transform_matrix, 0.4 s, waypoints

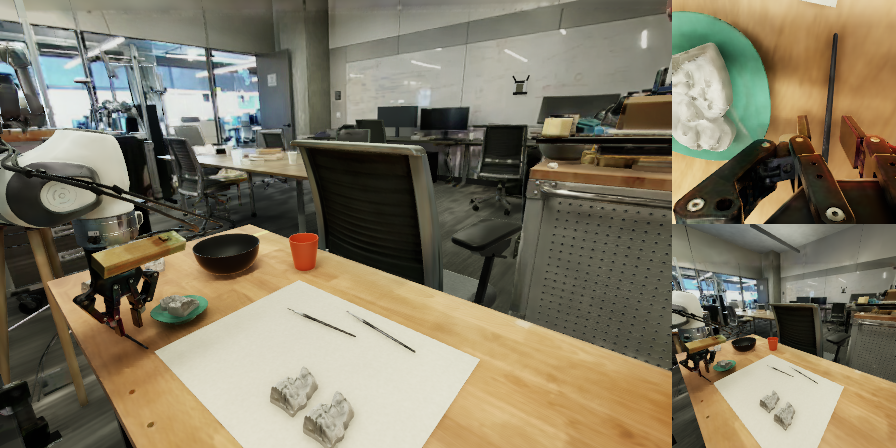R 370 179 26, -1 1 -100, -98 -19 1, 25. Camera 240 -468 387, 70 64 -31, 67 -74 -2
matrix: 0.192 -0.981 -0.011 0.370 -0.981 -0.192 0.012 0.179 -0.014 0.008 -1.000 0.026; gripper: 0.025

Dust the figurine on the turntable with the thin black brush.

matrix: 0.176 -0.984 -0.004 0.367 -0.984 -0.176 -0.001 0.178 0.000 0.004 -1.000 0.016; gripper: 0.024
